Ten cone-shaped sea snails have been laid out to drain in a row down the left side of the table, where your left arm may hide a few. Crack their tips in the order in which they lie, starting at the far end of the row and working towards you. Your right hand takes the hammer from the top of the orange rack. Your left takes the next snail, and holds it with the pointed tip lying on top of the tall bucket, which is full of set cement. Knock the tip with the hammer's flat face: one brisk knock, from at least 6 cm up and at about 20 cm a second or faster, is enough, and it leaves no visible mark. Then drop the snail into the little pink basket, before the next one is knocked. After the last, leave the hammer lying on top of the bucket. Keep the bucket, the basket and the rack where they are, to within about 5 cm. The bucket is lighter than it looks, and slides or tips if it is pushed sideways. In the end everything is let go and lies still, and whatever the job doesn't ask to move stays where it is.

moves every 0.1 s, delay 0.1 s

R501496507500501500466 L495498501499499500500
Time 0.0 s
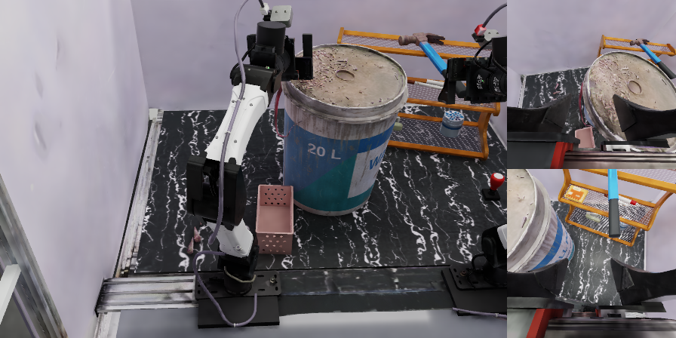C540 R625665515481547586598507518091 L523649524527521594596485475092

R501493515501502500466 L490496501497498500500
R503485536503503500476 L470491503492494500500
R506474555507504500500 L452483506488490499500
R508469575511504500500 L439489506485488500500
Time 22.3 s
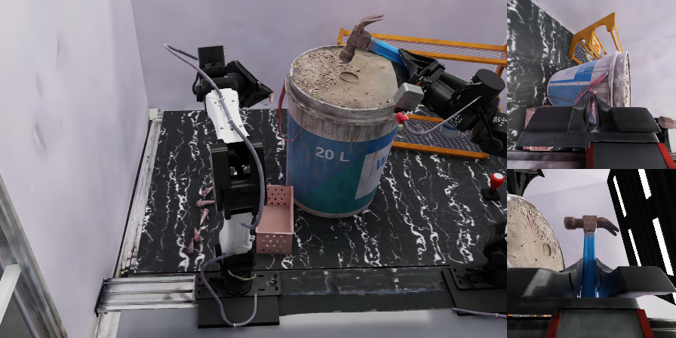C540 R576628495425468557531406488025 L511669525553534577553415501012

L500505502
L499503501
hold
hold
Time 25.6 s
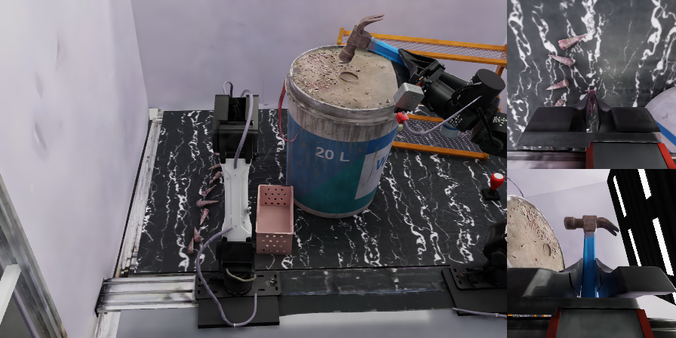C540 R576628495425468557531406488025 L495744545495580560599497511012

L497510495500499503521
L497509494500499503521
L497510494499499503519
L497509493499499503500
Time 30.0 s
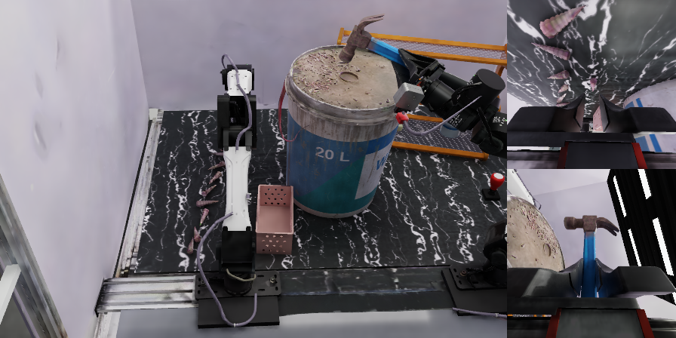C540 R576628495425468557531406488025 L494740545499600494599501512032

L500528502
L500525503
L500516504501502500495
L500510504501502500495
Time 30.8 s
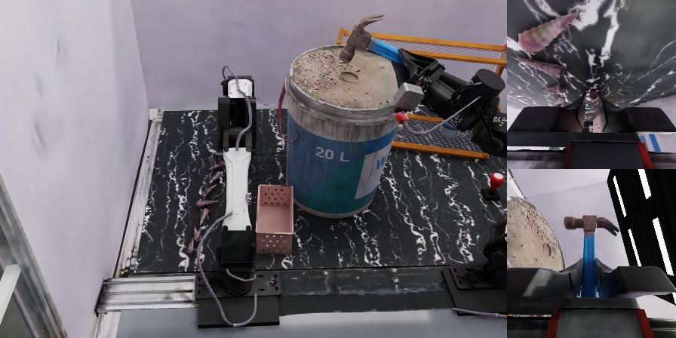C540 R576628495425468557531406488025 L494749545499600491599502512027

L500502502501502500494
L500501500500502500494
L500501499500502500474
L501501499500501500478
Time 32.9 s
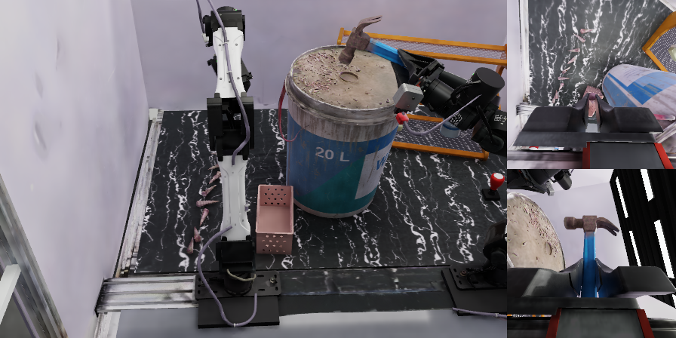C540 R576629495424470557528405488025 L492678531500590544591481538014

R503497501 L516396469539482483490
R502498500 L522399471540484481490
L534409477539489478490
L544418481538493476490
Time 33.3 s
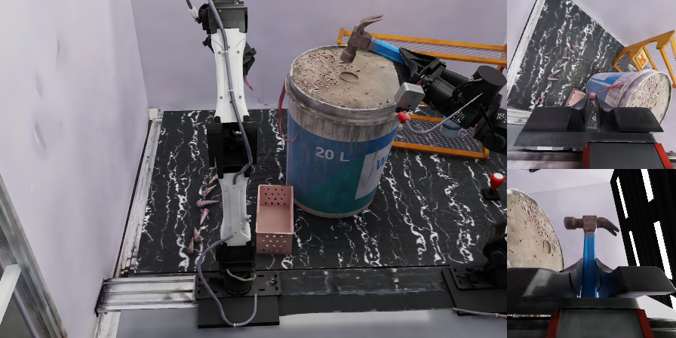C540 R577628495424471558527405487025 L495651520500570571581458541014

L554437487533499473490
L558448492530501471490
L562464499524504471490
L566474503519506471490
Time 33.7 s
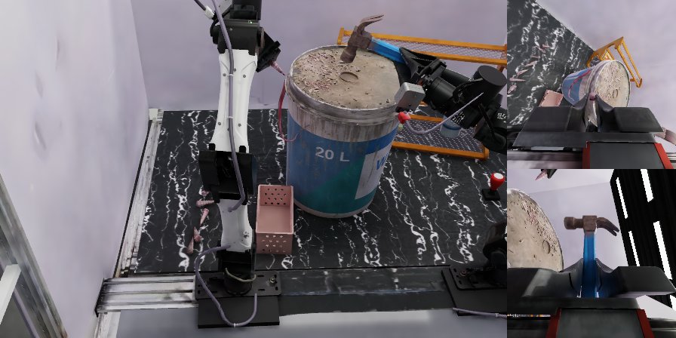C540 R577628495424471558527405487025 L514640512516551585570434526014

L562487507512505474490
L557498510507503478490
L542503511503500484490
L531506510501499488490
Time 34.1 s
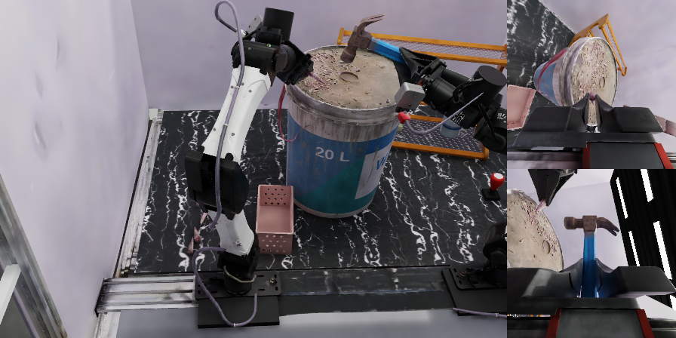C540 R577628495424471558527405487025 L535648511534546582560422519014

L516501509501497492490
L510501509500496494490
L506500507499496496490
L503502506498497498490
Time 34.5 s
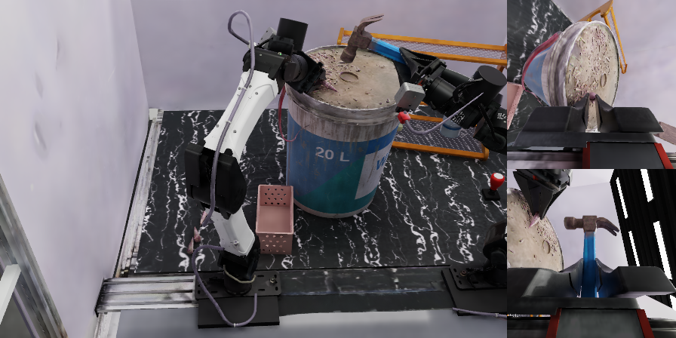C540 R577628495424471558527405487025 L541653512536548580556420522014

L501504505498497500490
L500506504498498501490
L500505503498498501490
L499505503
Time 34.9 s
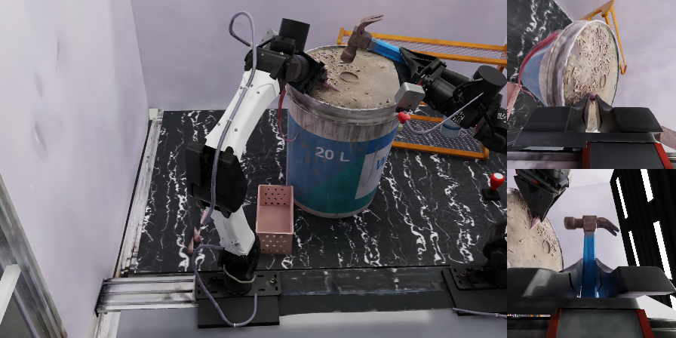C540 R577628495424471558527405487025 L542653513536548580555420524014

L499505503
L499505503
L499505503
L499505503
L499504502
L499504502
L499503501
L498502500
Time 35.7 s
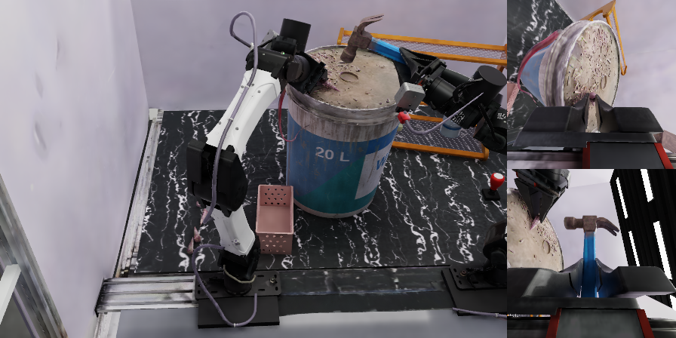C540 R577628495424471558527405487025 L542654514535549580554420525014

L498501499
L498501499
L498501499
L498500499
L498501499
L498501499
L498501499
L498501499
L498501499
L499501499
L499501499
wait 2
R500499502500501500490
R500497504500502500490
R494543506490502480490
R490588507481502461490
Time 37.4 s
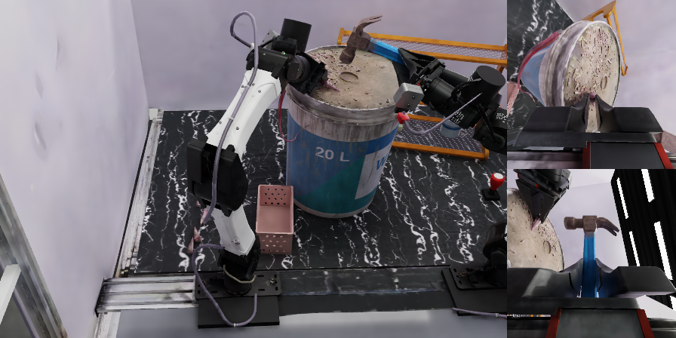C540 R576629496423472558526404487025 L542654514535549580554420526014

R492576506483502466490
R496551505489502477490
R508482502503502506490
R515440500512501524490
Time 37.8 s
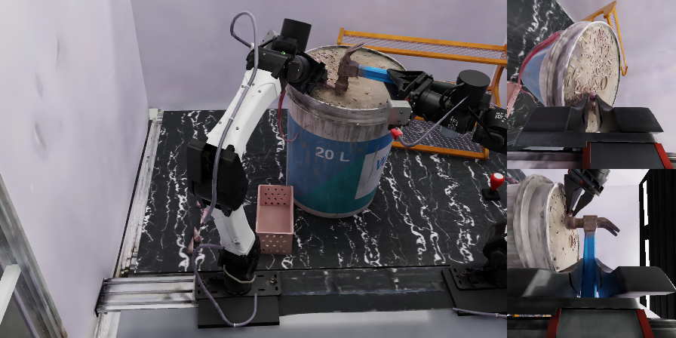C540 R574642497420494560506400497025 L542654514534549580555420526014

R514442500512501524490 L493490496502499499490
R513448499511501521490 L486481492504498499490
R510466498507501513490 L472466480507496499490
R506482499503501507490 L460452469510494499490
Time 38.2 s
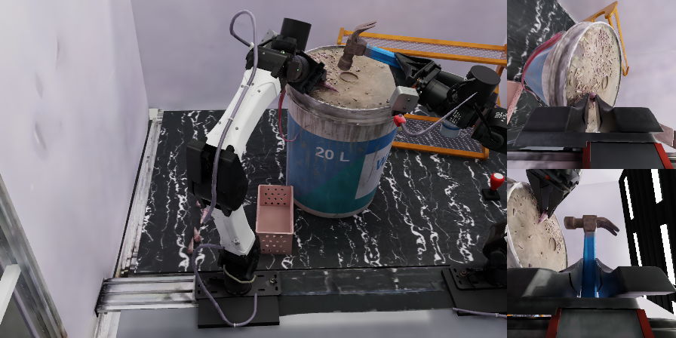C540 R576631497423476559522403489025 L540654513533551580557422526014

R504490500501501504490 L452450460511493500490
R504492500 L453450456512493500490
R503493500 L461474458508496505490
R503494500 L468498463502497509490
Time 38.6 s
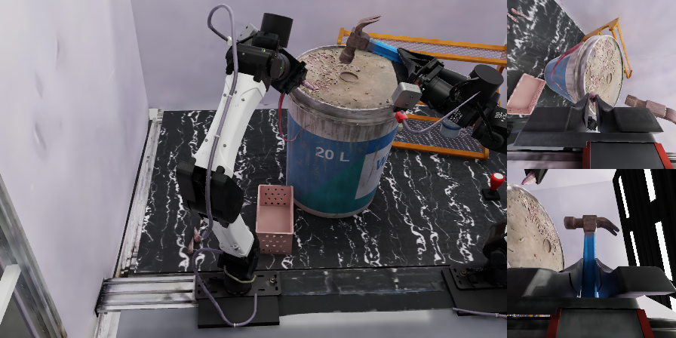C540 R576629497424472559525404487025 L525646501523551583561426528014

R502495501 L476529474497500514490
R502495501 L481549483493501517490
R502496501 L489568493492503519490
R502498501 L495572500493505519490
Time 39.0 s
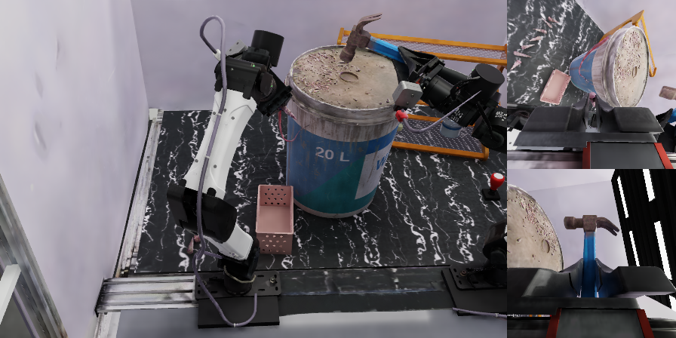C540 R576628497424471558526404487025 L515659490511562577575443535014

L502573508496507517490
R501502501 L506571516499507514490
L510568523504506509490
L514568527507505506490
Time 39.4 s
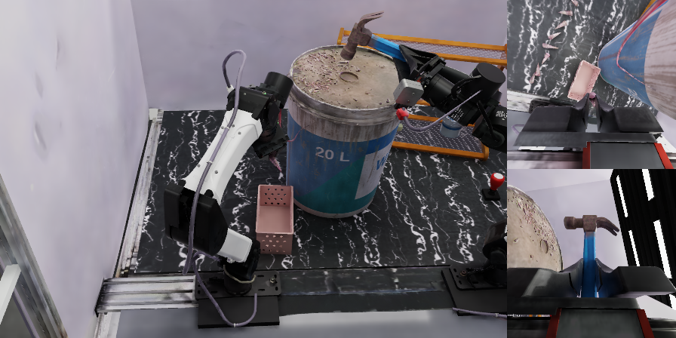C540 R577627497424471559527405487025 L511690485497579562590475536014

L516557529510503501490
L518546530513502497490
L519526531516500492490
L520514530516499489490
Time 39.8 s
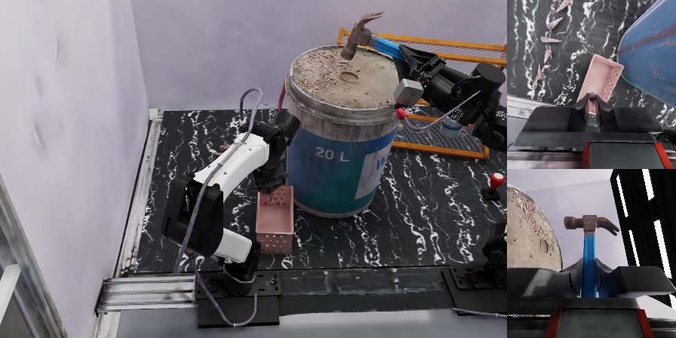C540 R577627497425471559527405487025 L510716484489582555594491532014

L520498528516499488490
L520489526515498487490
L518486523514498488490
L516486520512498489490
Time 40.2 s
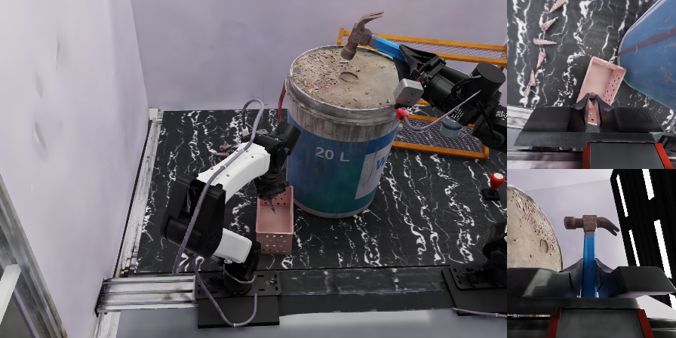C540 R577627497425471559527405487025 L511721487490580559595490530014

L515487518511498489490
L515488517511498489490
L514489516510498490490
L513491514508498491490
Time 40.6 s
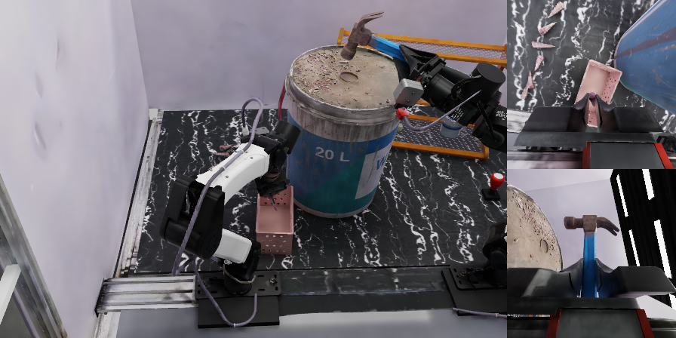C540 R577627497425471559527405487025 L512720488492578562594486530014

L511492512506499493490
L509494509504500495490
L507497505502500497490
L504499502
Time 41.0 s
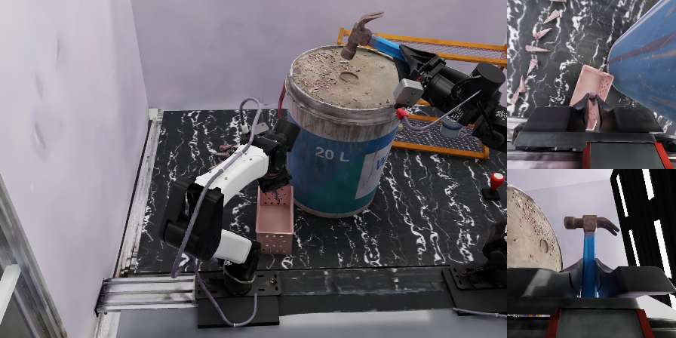C540 R577627497425471559527405487025 L514718491495575566593479531014

L502500500
hold
hold
hold
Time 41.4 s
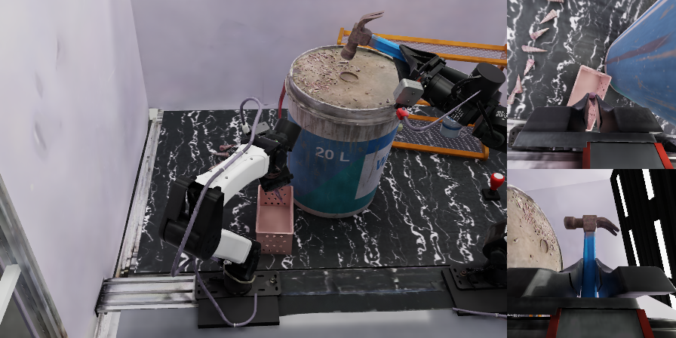C540 R577627497425471559527405487025 L515718492496574567593478531014

L499512498
L500523497
L500534497
R499502500 L500537498
R499502500 L501522503503500499518
R499502500 L502508505504500498518
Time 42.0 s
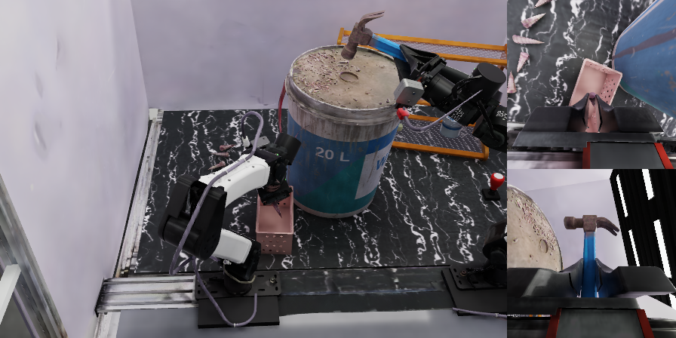C540 R577627497425471559527405487025 L514729489495577564593481531015

R499502500 L503498507504500498517
L501497505503500499500
R499502500 L500498502
hold
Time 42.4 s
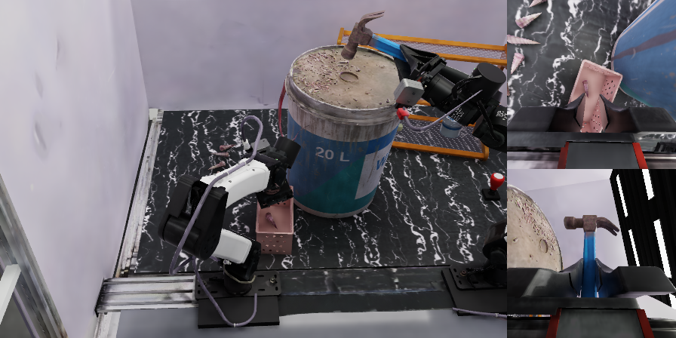C540 R577627497425471559527405487025 L515730491496575566593478530031

R499502500
R499502500 L498494500500498499500
R499502500 L496487501500496497500
R499502500 L490479506498487490500
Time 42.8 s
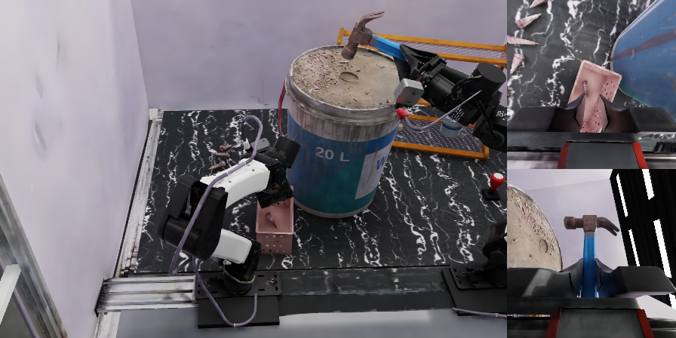C540 R577627497425471559527405487025 L515729491496575566593478530031

L485471511496479484500
L478470524495470479500
L477476532493466476500
L475489543490466475500
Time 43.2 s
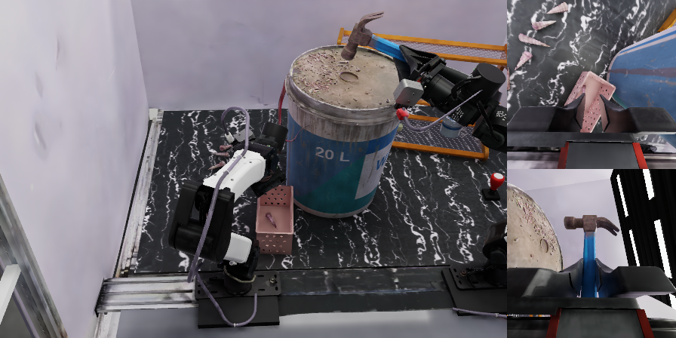C540 R577628497425471559527405487025 L509721496492575566580465549031

L476497551488466475500
L476501561489469475500
L477501568491470476500
L477500574493473478500
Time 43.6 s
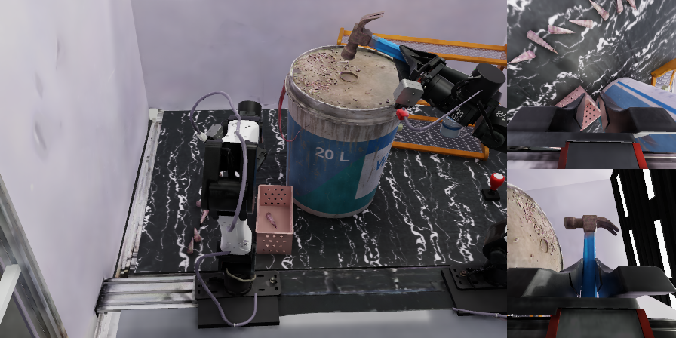C540 R577628497425471559527405487025 L499724512488586549548462579031

L476504577493475479500
L476510575492477481500
L475515570490478482500
L475517564488480483500
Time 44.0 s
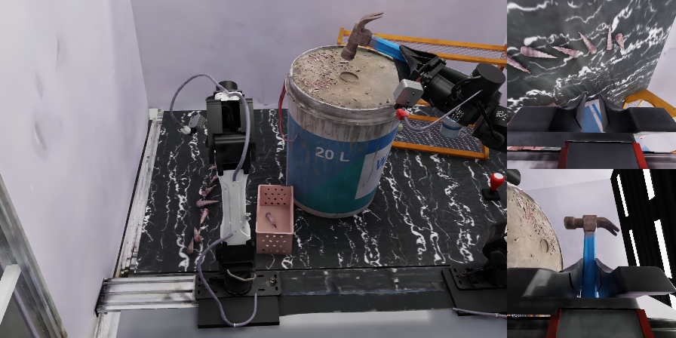C540 R577628497425471559527404487025 L490727538492591540519462590031

L475519560487481484500
L476521552487482485500
L478523544486483486500
L483521529486486488500
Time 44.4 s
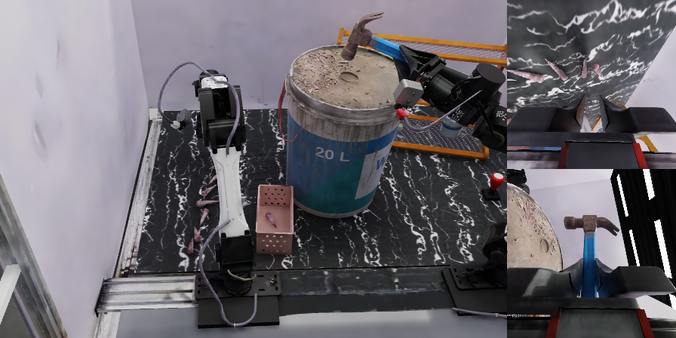C540 R577628497425471559527404487025 L481734562497594533498467594031

L487519518487489490500
L493513501488492492500
L497508492490494494500
L499503487492496495500
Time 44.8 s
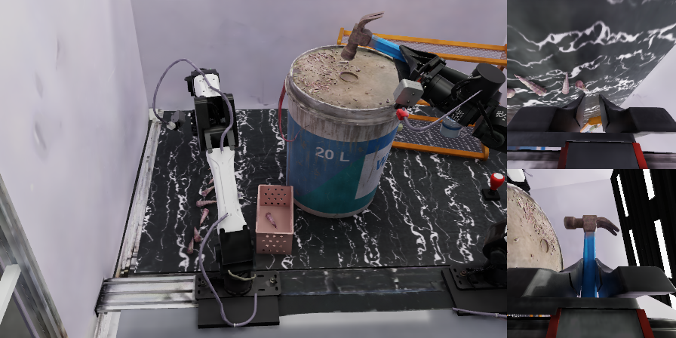C540 R577628497425471559527404487025 L477740573500596527487473596031

L499500489494497496500
L498499492496498497500
L498499493496498497500
L498501493496498497500
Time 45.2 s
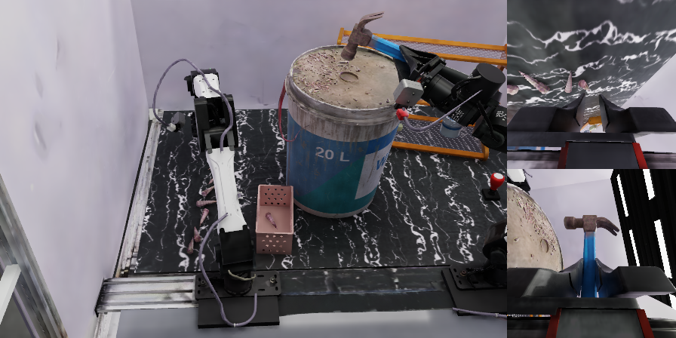C540 R577628497425471559527404487025 L477740572501597524486476596031

L498501493496498497500
L498501494497498498500
L499502495498499498500
L500501497
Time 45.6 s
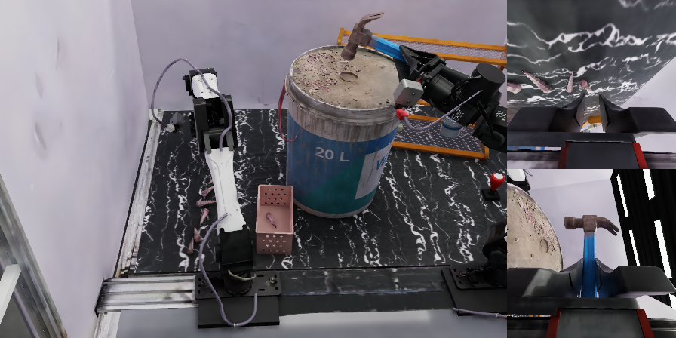C540 R577628497425471559527404487025 L477740571502597522484478596031

hold
hold
hold
hold
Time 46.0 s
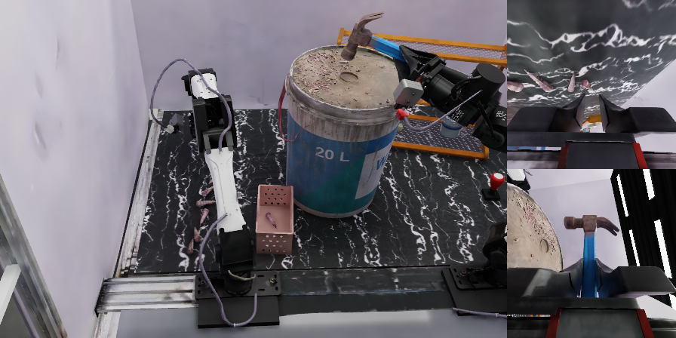C540 R577628497425471559527404487025 L477740570504598522483479596031

L501504497497491501500
L502507494494482502500
L503512491491476503500
L503515489489473505500
L505517490489478505500
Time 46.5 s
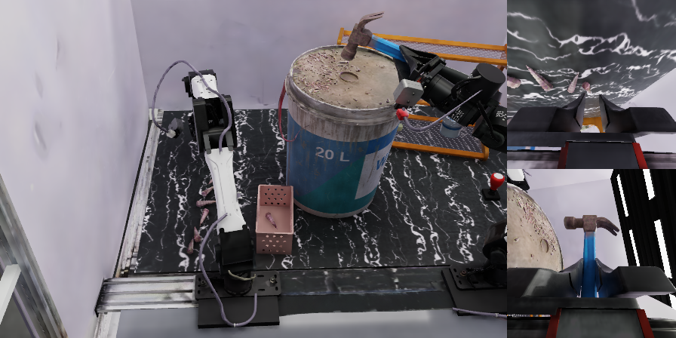C540 R577628497425471559527404487025 L476742570501598518468483593031

L505521491489482505500
L503523493490488504500
L500520496492492504500
L499510498495496504500
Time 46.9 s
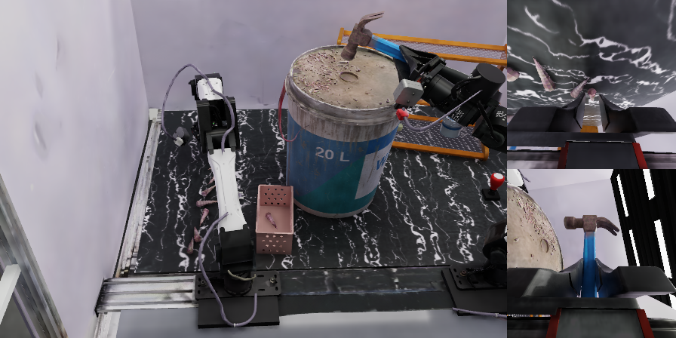C540 R577628497425471559527404487025 L477748568497600508453491588031

L500503498497498504500
L501503497497500503495
L501503497497500503495
L501503498498501504500
